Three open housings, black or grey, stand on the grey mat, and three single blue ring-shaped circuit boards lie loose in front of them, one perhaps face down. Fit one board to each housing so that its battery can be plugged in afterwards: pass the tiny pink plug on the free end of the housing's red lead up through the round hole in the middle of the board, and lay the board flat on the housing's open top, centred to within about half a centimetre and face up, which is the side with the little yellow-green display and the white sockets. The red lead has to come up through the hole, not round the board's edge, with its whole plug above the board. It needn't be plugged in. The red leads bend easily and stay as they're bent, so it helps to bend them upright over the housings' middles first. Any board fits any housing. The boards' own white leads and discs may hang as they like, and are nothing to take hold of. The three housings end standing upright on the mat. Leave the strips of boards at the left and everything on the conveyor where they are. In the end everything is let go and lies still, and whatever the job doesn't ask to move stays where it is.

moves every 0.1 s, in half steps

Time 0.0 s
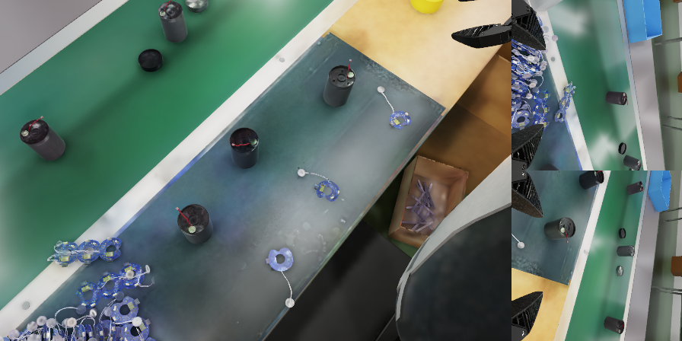C567 R589642388422555528534501594092e646626289 L421644245465557574590499544093e520634190

L502502507e497500503
L503504528503506500500e493502510
L507508559504516499500e483506520
L512510592507524498500e474508530
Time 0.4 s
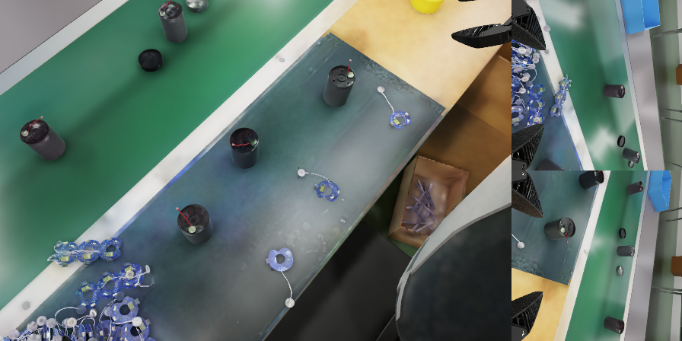C567 R589642388422555528534501594092e646626289 L422645252470556577593498537093e518635193

L519508618508530500500e468508539
L531508644510536498500e463508547
L544504662510544501500e456506557
L558500676509550503500e452502565
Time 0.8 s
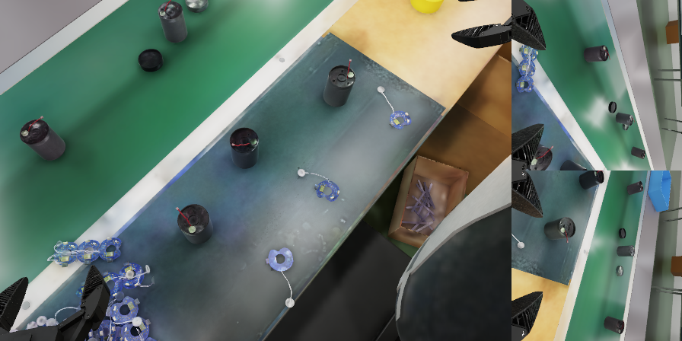C567 R589642388422555528534501594092e646626289 L429646281492550586599497511093e511636203

L573496684507554504500e449498570
L591494688504558507500e448492574
L606492681503562511500e448486577
L620494669500564514500e448480577
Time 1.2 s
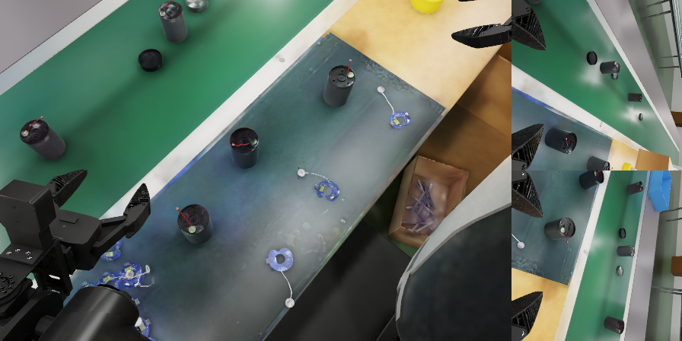C567 R589642388422555528534501594092e646626289 L447645317524549584596503471093e500634217

L627498650496564516500e446474579
L632506631492566520500e449468579
L629514608489564526500e452462576
L620526583486562529500e455458570
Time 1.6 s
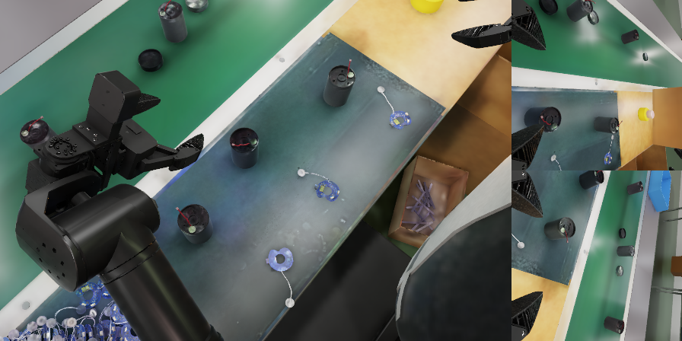C567 R589642388422555528534501594092e646626289 L473647341550559564572513432093e491628232

L607536556484560529500e457454567
L587546534481556531500e461452560
L564552514479550533500e466452556
L542556499478546534500e468452550
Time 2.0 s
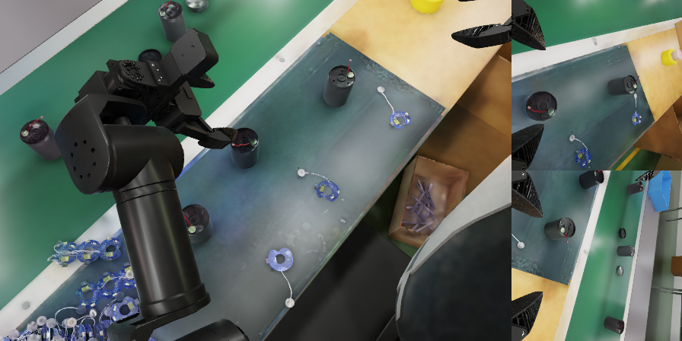C567 R589642388422555528534501594092e646626289 L488654347555574538542515410093e484620243

L520554488477540533500e473452546
L500550480478536532500e477454539
L487544476481530529500e481460531
L480536475482524524500e483466526
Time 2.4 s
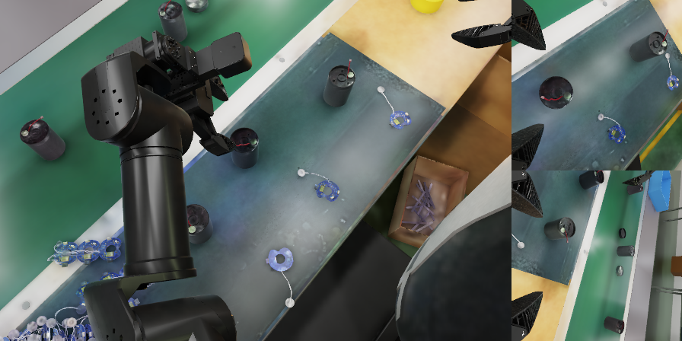C567 R589642388422555528534501594092e646626289 L489664343544589513515507401093e479611250

L477528478483518520500e488472521
L480520483488512516500e492478514
L487512490494508509500e496488507
L494504494e497496503
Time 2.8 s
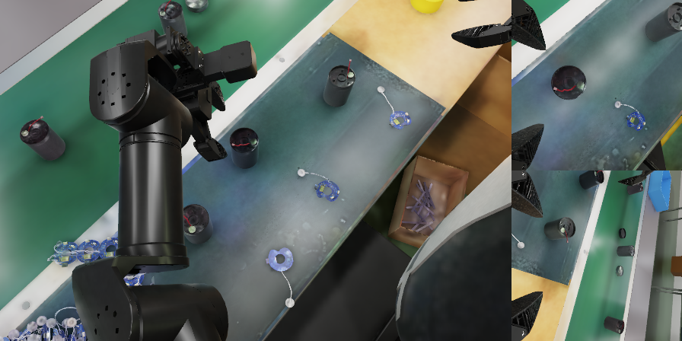C567 R589642388422555528534501594092e646626289 L486669340535594502505500400093e477607253

hold
hold
hold
hold
L503508500500508511476
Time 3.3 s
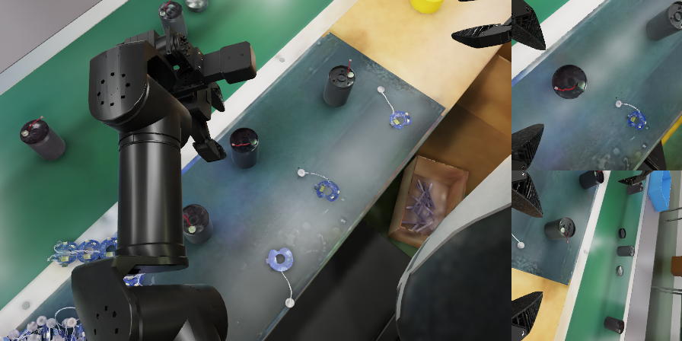C567 R589642388422555528534501594092e646626289 L485669340533594501504500400091e477607253

L507514498502516521476
L514516500502522524460
L514516500502522524468e485478505
L514516500502522524460e482472505
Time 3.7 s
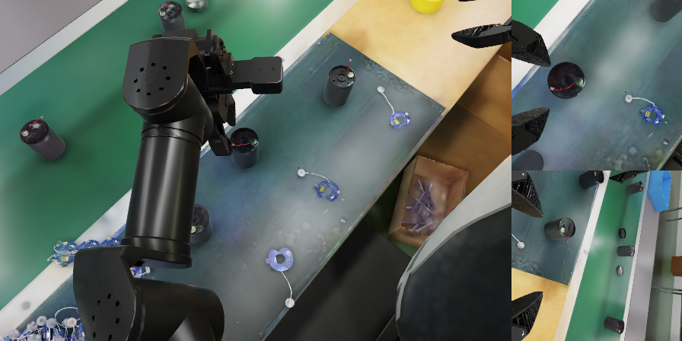C567 R589642388422555528534501594092e646626289 L488672340517598500490501401049e476605254

L506516494499522527468
L507516496500514514475
L506512500500504503487
L500512500500500500491e490484504
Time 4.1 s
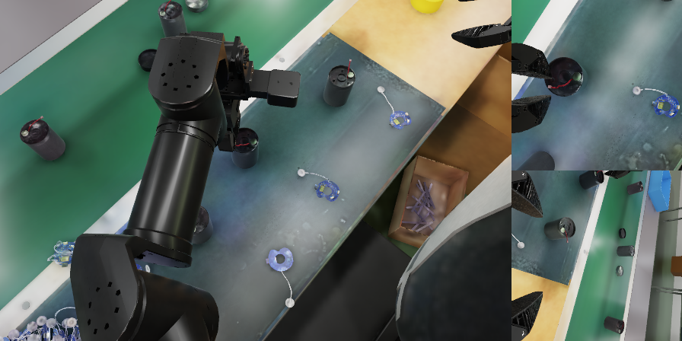C567 R589642388422555528534501594092e646626289 L488675339509600499482500402020e475603254

L501514499500500500495e490480504
L494508497500500503481
L499504499499500501483
L501500501500500500489
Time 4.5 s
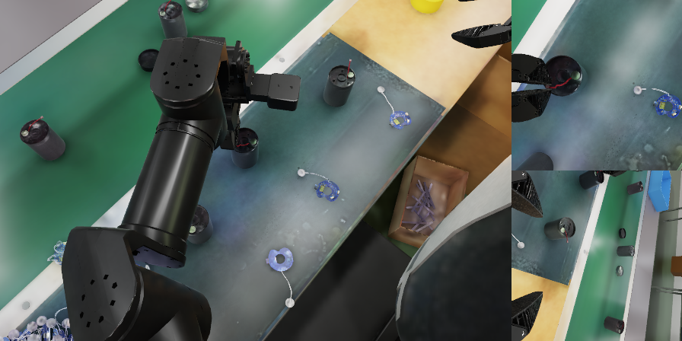C567 R589642388422555528534501594092e646626289 L488676339508600498482500402004e474601255

hold
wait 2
L500498506499514507497
L499496510499528516497
L500494511500534520497
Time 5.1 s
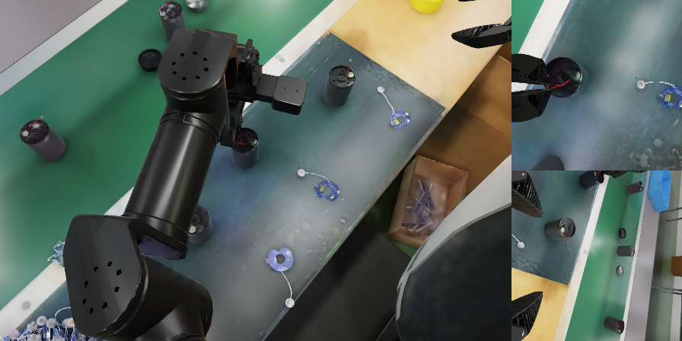C567 R589642388422555528534501594092e646626289 L488675340501600498470498405004e474599257

L500496508502534521497
L500496508503534523497e493472513
L504494510506532523497e492470511
L502494507506532525497
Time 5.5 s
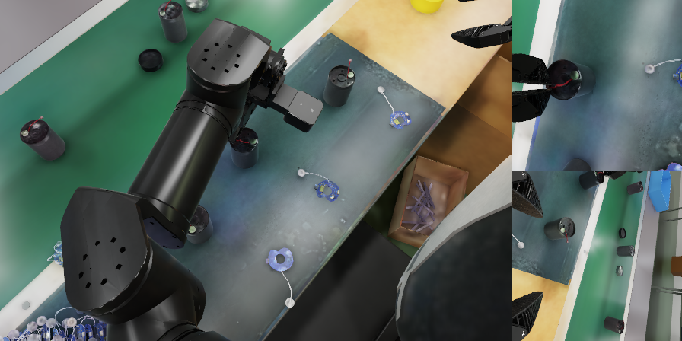C567 R589642388422555528534501594092e646626289 L488674343485599503450495414004e473595260

L504496504506532525497
L506496503509530525497
L507494504512528525497
L507496501513526524497
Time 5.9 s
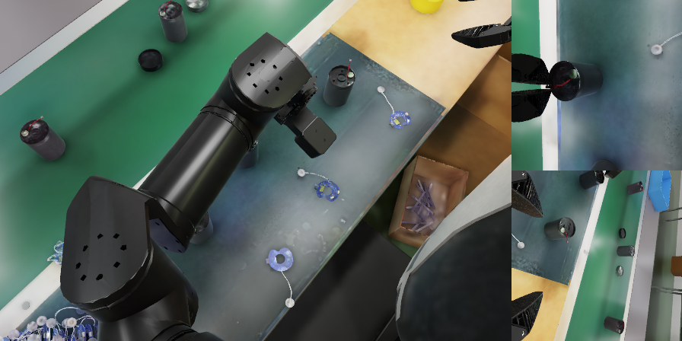C567 R589642388422555528534501594092e646626289 L489673344469594515434490425004e472594259

L507496501515526525497
L507496498516524527497
L508496497517522525497
L510498496519520524497
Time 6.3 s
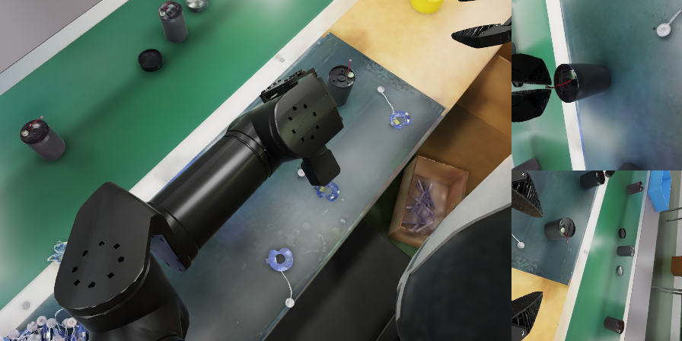C567 R589642388422555528534501594092e646626289 L490671345455583533425486435004e471595256

L510500493520518525497
L511502491520516525497
L511504488520516525497
L511504488523514525497
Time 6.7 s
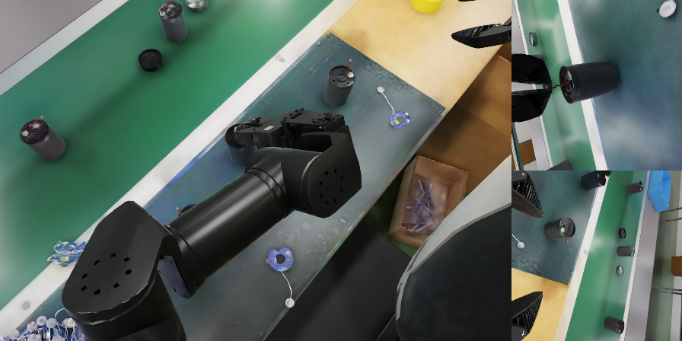C567 R589642388422555528534501594092e646626289 L491670345446566552421482441003e470598252

L511506486524512524497
L511508486524510524497
L510508484524508524497
L505510489514504514497
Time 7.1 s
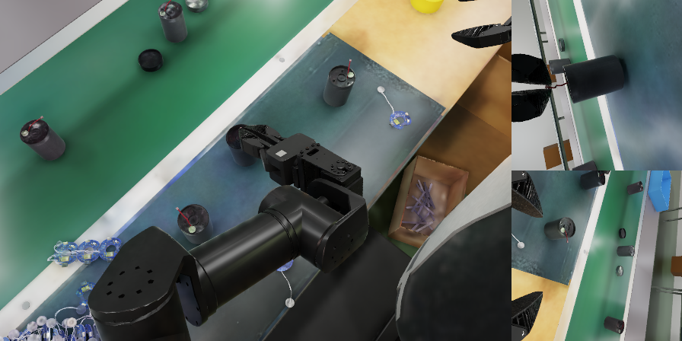C567 R589642388422555528534501594092e646626289 L493669343440546566421479443003e472604249

L506512491
L500502500500500500517
L501500501500500500517
L500500500500500500514
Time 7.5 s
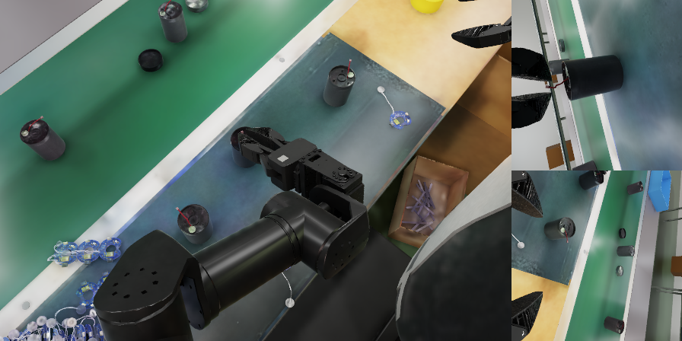C567 R589642388422555528534501594092e646626289 L493670343440545566421479443016e473605249

L500500500500500500506
hold
hold
hold
hold
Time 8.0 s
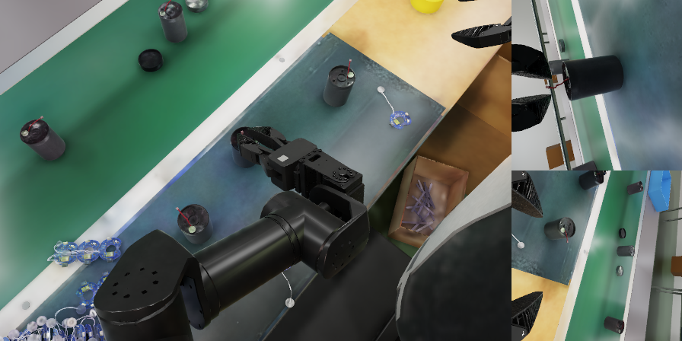C567 R589642388422555528534501594092e646626289 L493670343440545566421479443019e473605249

L501488499500500500521
L503476497500500500521
L503468497500500500516
L503468497500500500506e493496490
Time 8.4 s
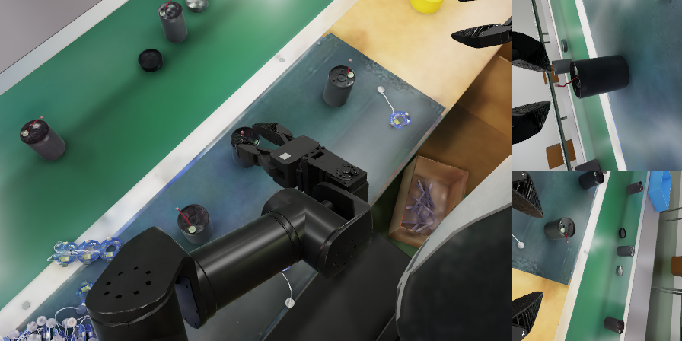C567 R589642388422555528534501594092e646626289 L494666342440546566421478443038e471603248

L503468497e494500489
L503474497
L504476496501500499521
L503472497500500500521
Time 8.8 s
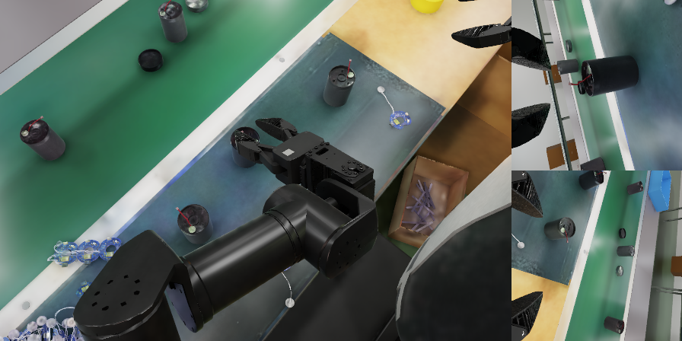C567 R589642388422555528534501594092e646626289 L494661341440546566421479443049e470602247

L501468496500498500516
L503466497501500501506
L503468497
L501476499
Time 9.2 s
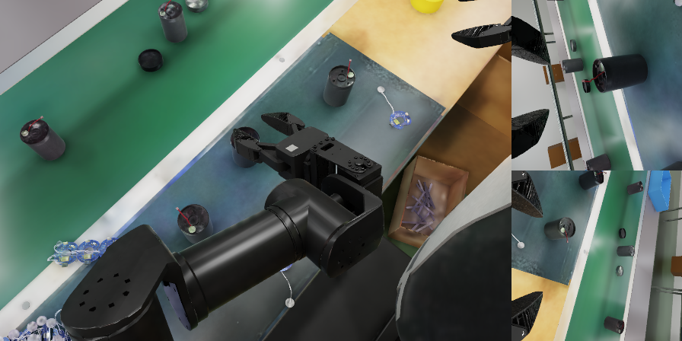C567 R589642388422555528534501594092e646626289 L495656340440546566421478443059e469600247

L500486500e498504493
L500494500e500508492
hold
hold
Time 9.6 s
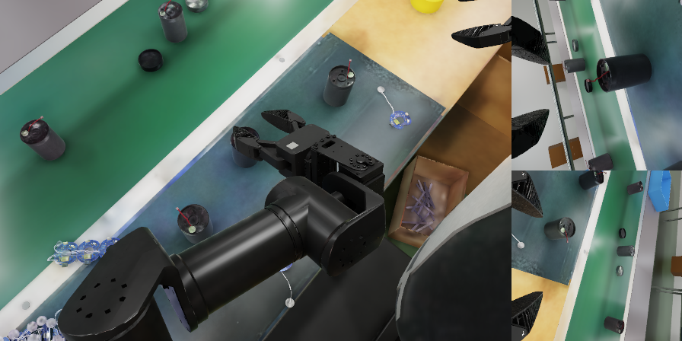C567 R589642388422555528534501594092e646626289 L495654341440545566421479443059e469601246

hold
hold
L491504497499498499500e499500496
L472516495490494499500e496500490
L445532488480490498500e491496483
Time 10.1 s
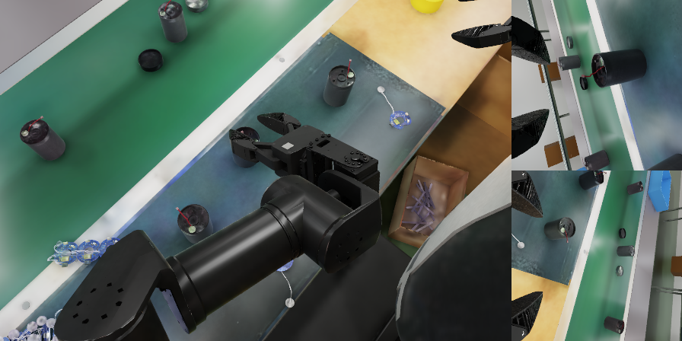C567 R589642388422555528534501594092e646626289 L492657339439549562422476442059e468601245

L420542482474486495500e487494476
L403550468469482492500e482490469
L396554455464480485500e480488464
L399550444464480477500e478486457
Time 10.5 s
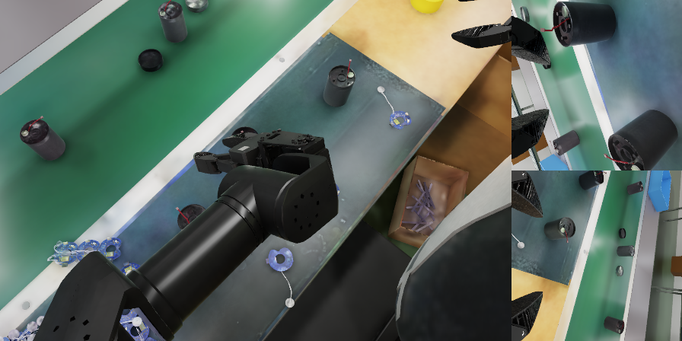C567 R589642388422555528534501594092e646626289 L474668331439568541426469441059e465599239

L408544434466480470500e478486454
L425534431470482462500e479484452
L442520433477482458500e482484452
L458502440484484456500e484482454
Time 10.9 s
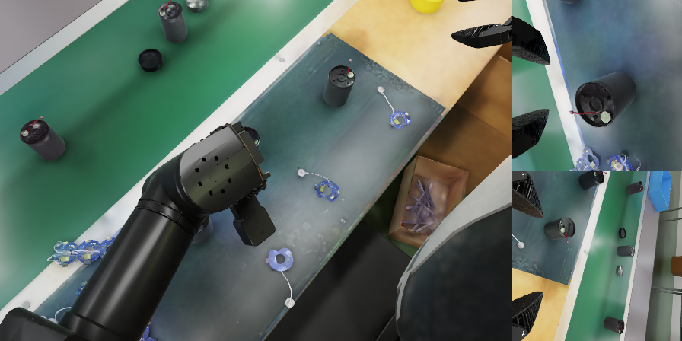C567 R589642388422555528534501594092e646626289 L463675317459589518424477439059e461596230

L476488450489486456500e485482458
L487478462495488459500e489484462
L492472473499490466500e492488468
L495474482502494474500e494490475
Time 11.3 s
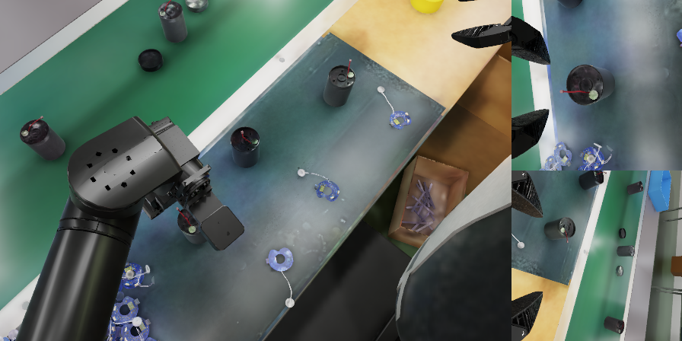C567 R589642388422555528534501594092e646626289 L461672310482598512424494435059e459593223

L497482492503496486500e495494485
L497494497500498494500e498498493
hold
hold
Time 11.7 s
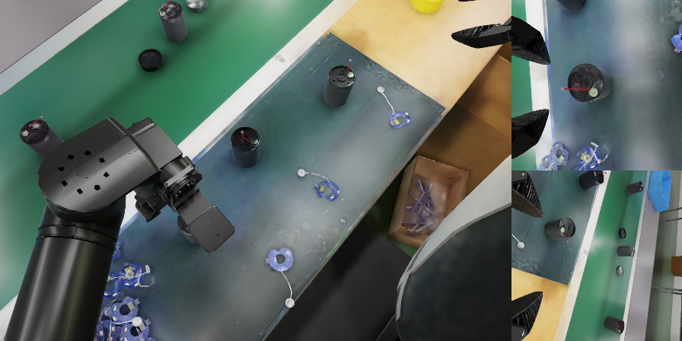C567 R589642388422555528534501594092e646626289 L461670309488598512425499434059e458592221

hold
hold
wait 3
L501506496500500500482
L503516489500500500482
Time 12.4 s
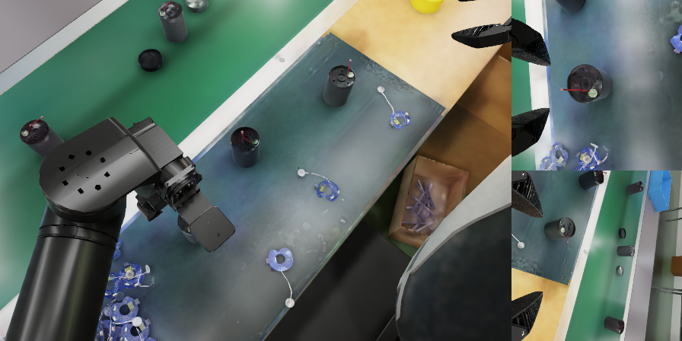C567 R589642388422555528534501594092e646626289 L461671308488599513425500434051e458592221

L504522484500500500466
L505522483500500500475
L504520490500500500480
L503516494500500500491
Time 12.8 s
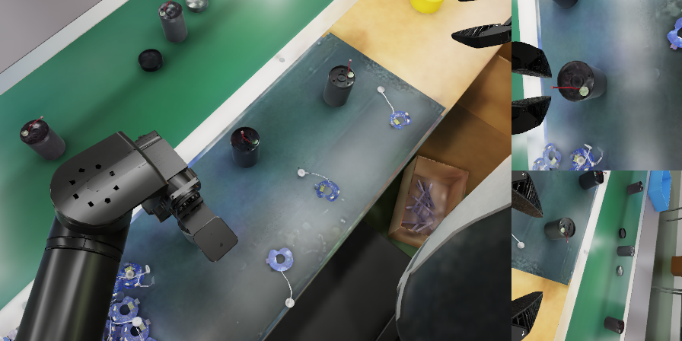C567 R589642388422555528534501594092e646626289 L462674306488598513425500434022e459594219

L500514497500498500493
L500514497500498500495
L500512497500500500481
L500506497500500500482
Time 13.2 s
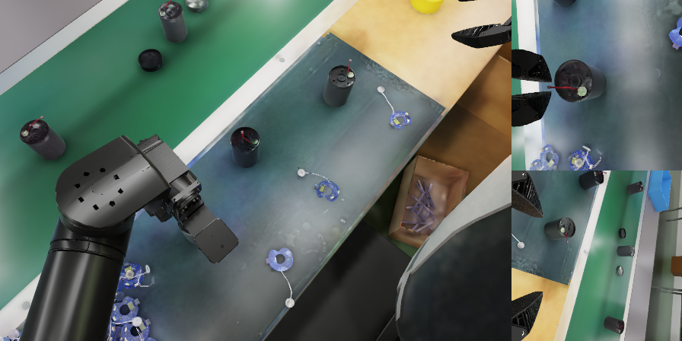C567 R589642388422555528534501594092e646626289 L462676306488598514425500434007e459594219

L500504497499500499489
L500504497
L501502499
hold
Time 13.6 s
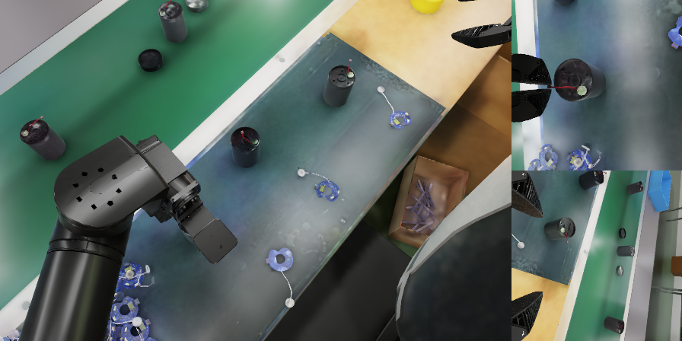C567 R589642388422555528534501594092e646626289 L462676306489599513425500433003e459594218

L504498501509512508497
L507494504519522518497
L511494497523526519497
L513492498524524518497
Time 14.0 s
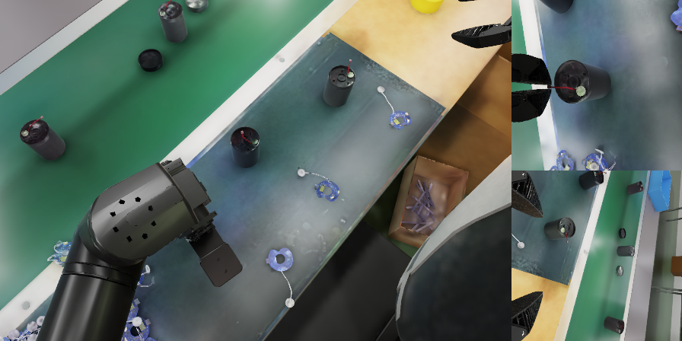C567 R589642388422555528534501594092e646626289 L463675307480594528416499445003e459594211

L510490496526522517497
L513492496527522515497
L510492493527520515497
L511494491527518515497
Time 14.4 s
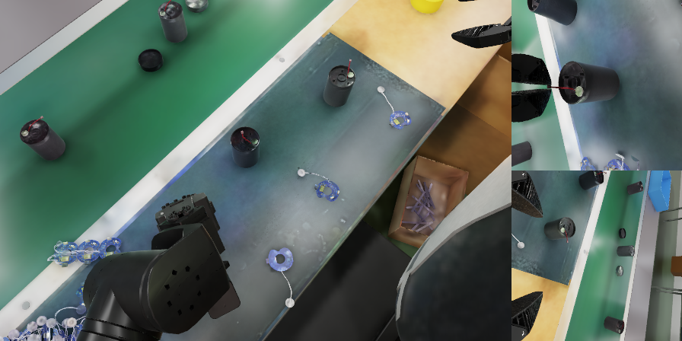C567 R589642388422555528534501594092e646626289 L464672308475582551409498459003e461593198

L512498487527516515497
L514500486529516514497
L514502483529516514497
L512504481529514514497
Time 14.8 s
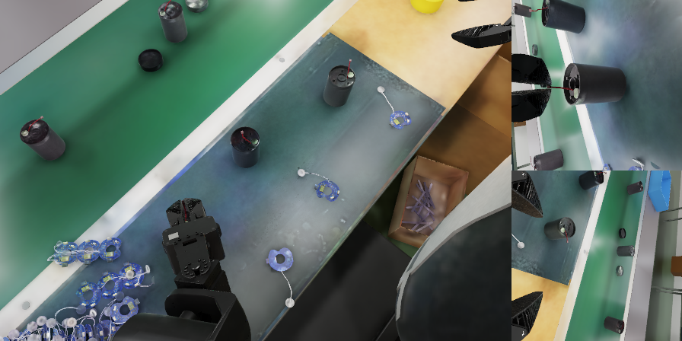C567 R589642388422555528534501594092e646626289 L466670308473565571405495469003e465591186

L512506481528514511497
L511508480528512511497
L504510479530510512497
L505512480530510512497
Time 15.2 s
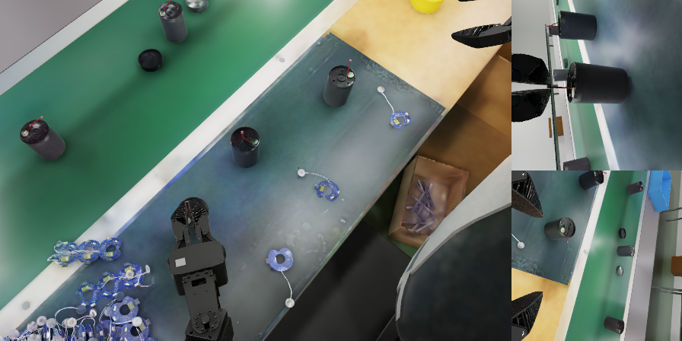C567 R589642388422555528534501594092e646626289 L468668306476543587403492477003e469593180

L504514479528510511497
L505512483530510509497
L503514483531508511497
L504514484531508511497
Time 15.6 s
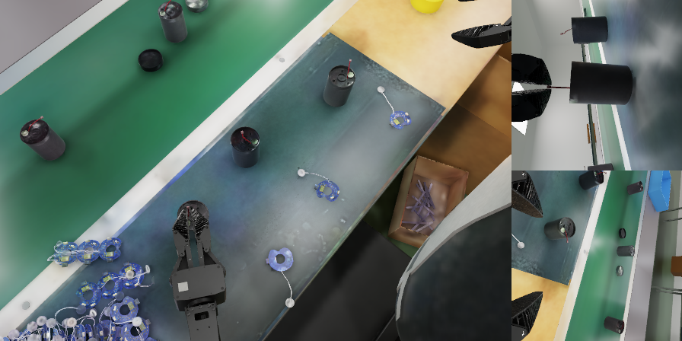C567 R589642388422555528534501594092e646626289 L469668304480518596402489482003e473600181

L503514489516504507497
L498514493
L497504497500498500517
L497502500500500500517
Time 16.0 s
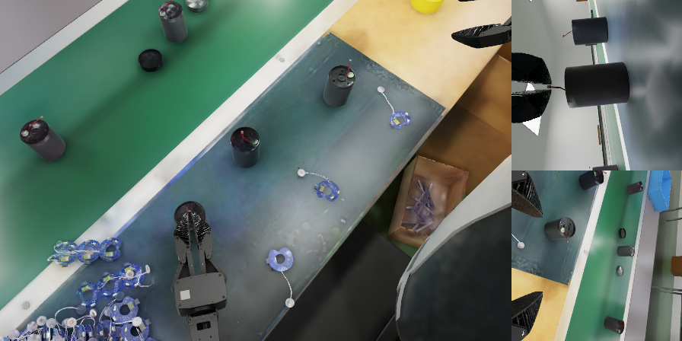C567 R589642388422555528534501594092e646626289 L469670303481514597402488482005e474604182

L499502501500500500514
L497502500500500500506
hold
hold
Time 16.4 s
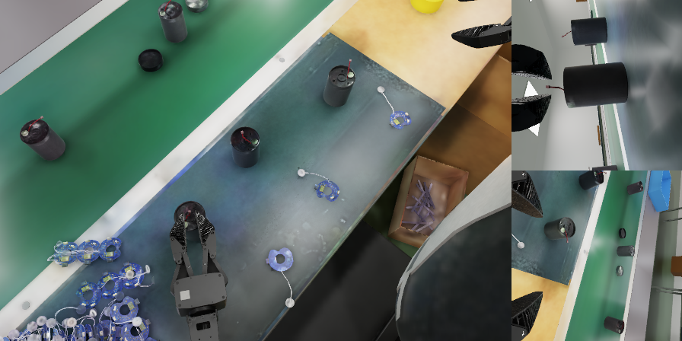C567 R589642388422555528534501594092e646626289 L469670302481514597402488482019e474604182

hold
hold
L500488494500500500521
L503478489500500500521
L501482487500500500516
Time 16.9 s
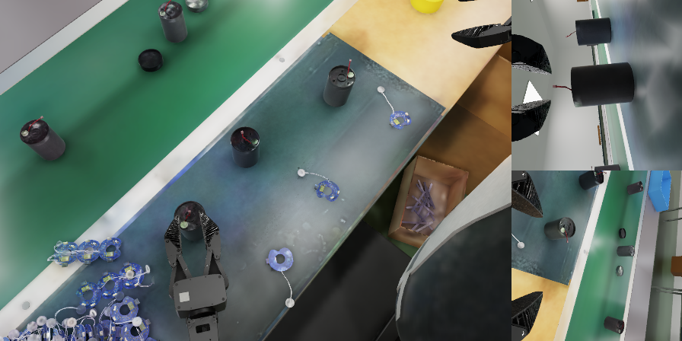C567 R589642388422555528534501594092e646626289 L469667301481514597402488482036e474602181

L503482486499500501526
L504478484499500501522
L504482487500500500516
L503494494500500500506
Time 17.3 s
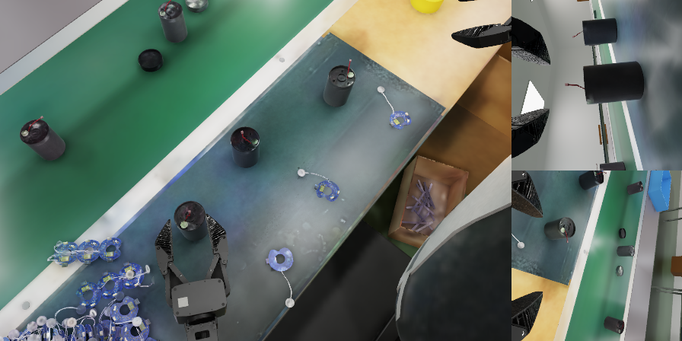C567 R589642388422555528534501594092e646626289 L469664299480514597402488482058e474598178

L503500497
L503502497
L501502496
L501502496
L503502497
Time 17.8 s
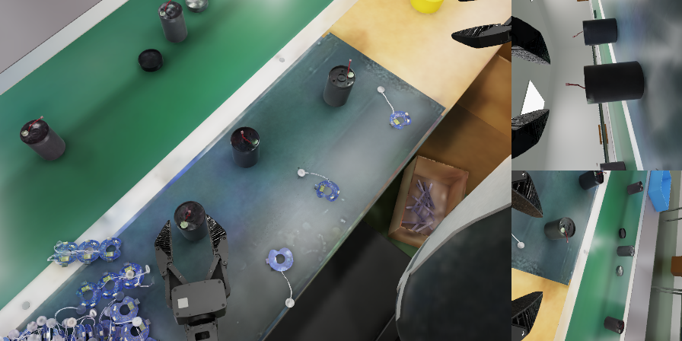C567 R589642388422555528534501594092e646626289 L469664299480514597402488482059e473598178

hold
hold
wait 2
R493500502500498500500e499502504
R472500503503490503500e496506518
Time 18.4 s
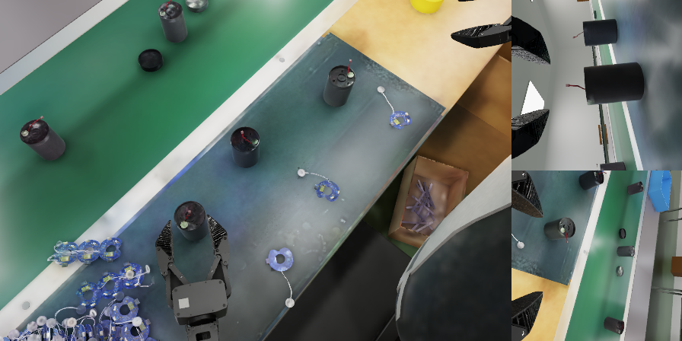C567 R588642388421555527533500594092e646626290 L469664299481514597402488482059e474598178

R441498507507480504500e492512537
R411498506509470506500e488516555
R385496503510460504500e483518575
R370496497514454503500e478516587
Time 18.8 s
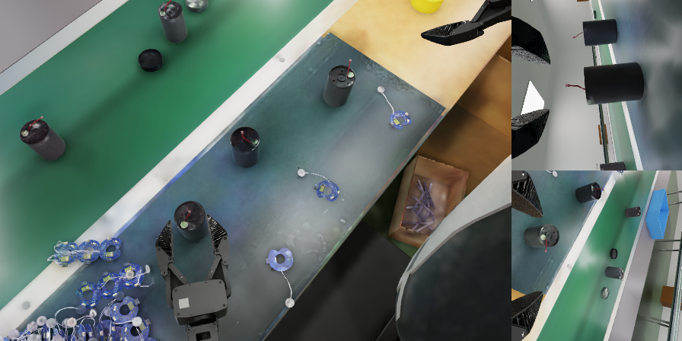C567 R570641389415552512511494599092e643628301 L469664299481514597402488482059e474598178

R358496488518448501500e473512597
R360504478520442497500e468504605
R367510471524438490500e467496612
R381518465527438484500e465486614
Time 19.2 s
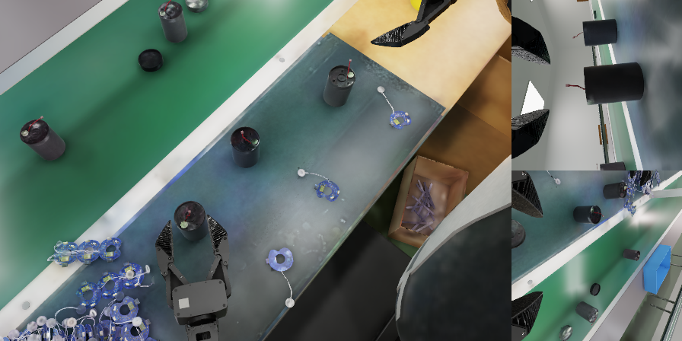C567 R543643384418556486469479593092e638628322 L469664299481514597402488482059e474598178

R400530462528438480500e465474611
R429544467529438473500e467464607
R459556480530442466500e471456602
R489562495532448464500e475448592
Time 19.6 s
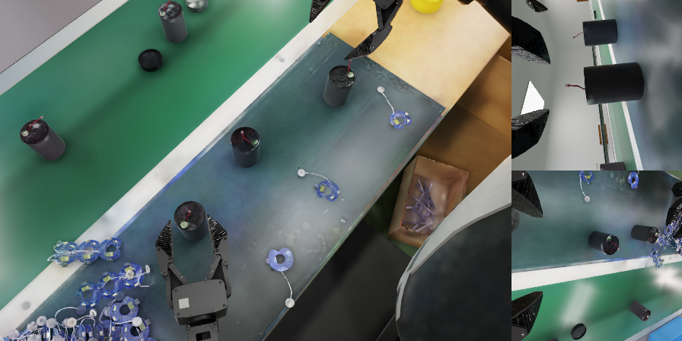C567 R531652379442576470430472565092e632621343 L469664299481514597402488482059e474598178

R517564511530452463500e480446581
R543564528529458458500e484442571
R559556543526464459500e490442562
R569548550523470461500e494446550
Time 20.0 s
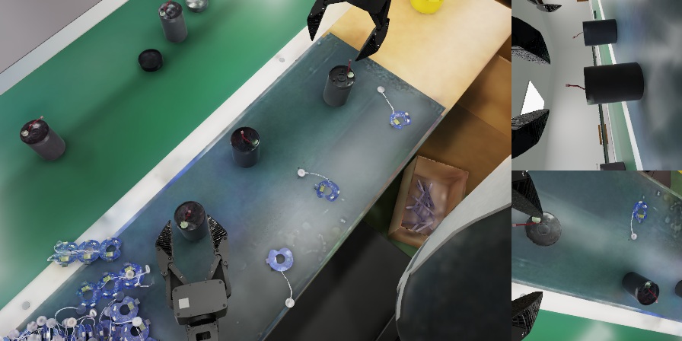C567 R540665384474593474408485537092e629610356 L469664299481514597402488482059e474598178

R574538552522478466500e499452538
R569526547516484471500e503460528
R556516537511488477500e502470521
R534508525507494487500e500482511
